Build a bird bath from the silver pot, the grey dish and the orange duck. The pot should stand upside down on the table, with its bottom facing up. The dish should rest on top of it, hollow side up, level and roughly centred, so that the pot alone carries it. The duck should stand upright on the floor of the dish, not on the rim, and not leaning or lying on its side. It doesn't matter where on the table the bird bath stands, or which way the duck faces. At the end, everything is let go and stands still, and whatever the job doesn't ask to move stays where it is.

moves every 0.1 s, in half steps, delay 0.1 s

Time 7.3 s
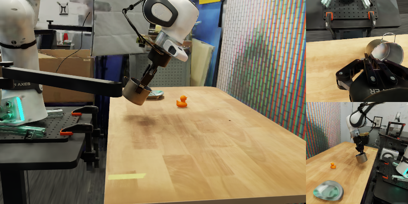C513 R486560528445583508506494600005e433425514

R541512512500546537494
R541512512503546537494
R541514512503544537494
R539514511503544537494
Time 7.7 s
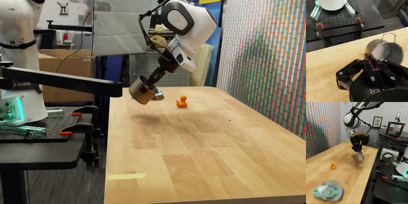C513 R490560531434571524527492596005e444432512

R538514512505544538494
R538512512505544538495
R538512512505544538494
R538514512505544538494
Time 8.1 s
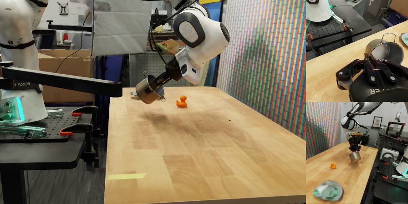C513 R494561535430557542547493588005e453441509

R529526508504540535494
R522536503504534532494
R513540499503528527494
R508532499499520522494
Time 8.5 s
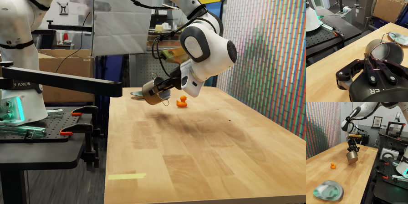C513 R498564537432545557562495578005e459449505

R506528499498514516494
R504520498495510514494
R504518498495508511494
R502518497495508511494
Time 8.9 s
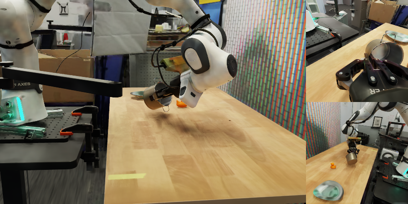C513 R498568537432542561565496576005e462454504

R502520497496508512494
R501522496496508512494
R502518494495508511494
R502512494496506509495
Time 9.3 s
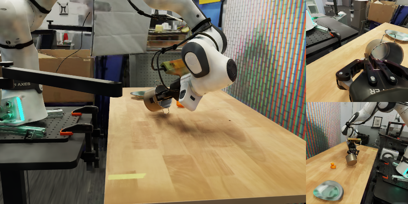C513 R498571537433540562566496575005e463455504

R502506494494506508495
R502502494494506508495
R501500496494506508494
R501502496494506508495
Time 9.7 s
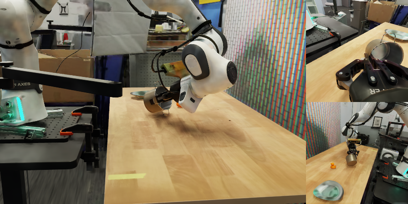C513 R498571537433540562567497574005e464456503

R501502496495504507494
R499502494497502505495
R498502496
R497502498
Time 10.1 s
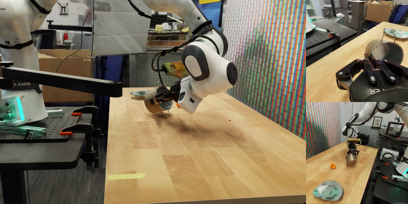C513 R498571537433539564569500572005e464457502

R497502498
R497502498
R498500496
R498500496
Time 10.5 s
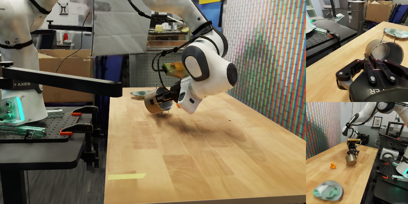C513 R498571537433539563569500573005e464457502

hold
hold
hold
hold
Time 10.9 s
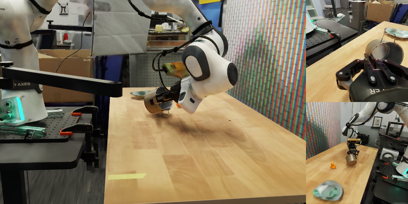C513 R498571537433539562568500573005e464457502

R500500500500500500524
R500500500500500500524
R501500498500500500523
R502500497500500500515
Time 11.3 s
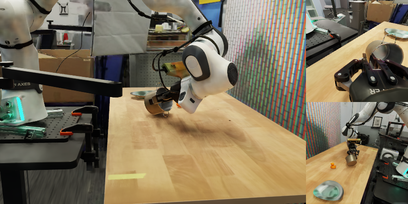C513 R498571537432539562568500573023e464457502

R522490479500500500506
R541478460
R541468460497490490500
R533462467494480481500
